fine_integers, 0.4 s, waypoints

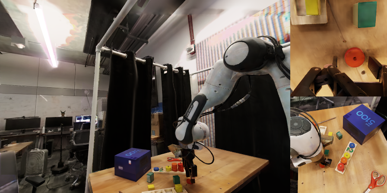R 480 -15 23, -1 0 -100, 94 -34 -1, 53. Camera -74 489 392, 90 -41 14, -40 -91 -4
47995,-1455,2289,-25681,-18034,105,5296

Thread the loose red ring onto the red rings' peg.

48503,-1498,1333,-25668,-18031,96,5256
